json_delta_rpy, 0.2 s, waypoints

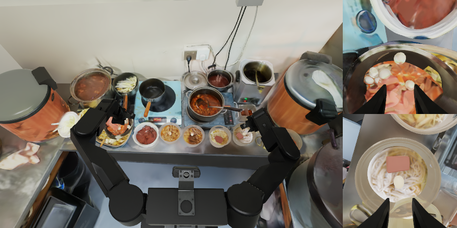R 497 -419 140, 0 17 -98, 92 38 6, 28. L 522 365 169, 6 -13 -99, -99 12 -7, 34. Camera -86 38 1331, 50 2 -87, 2 -100 -1

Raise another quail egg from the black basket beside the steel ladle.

{"right": {"position": {"x": 0.4, "y": -0.1, "z": -1.0}, "rotation": {"roll": 0.4, "pitch": 0.4, "yaw": 0.0}}, "left": {"position": {"x": 4.2, "y": -11.9, "z": -42.0}, "rotation": {"roll": -0.5, "pitch": 0.5, "yaw": 0.0}, "grip": 0.35}}
